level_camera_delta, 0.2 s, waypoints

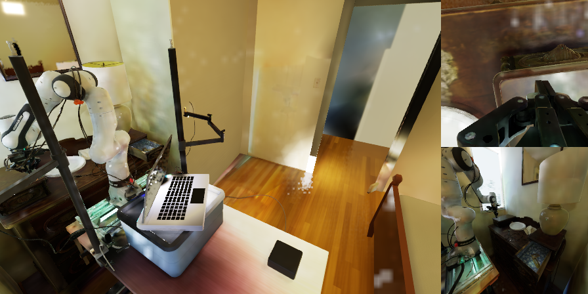R -1080 688 957, -9 100 0, -62 -6 -78, 0. Camera 856, 0 47 88, 100 0 0

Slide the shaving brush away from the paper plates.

R502502530491494504499
